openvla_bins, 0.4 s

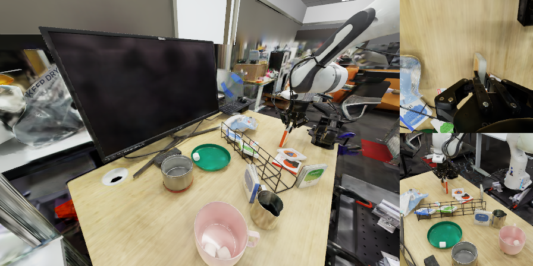R 471 -16 737, -1 86 51, 69 38 -62, 14. Camera 444, 1 -86 -51

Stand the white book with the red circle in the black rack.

129 78 99 129 128 128 1
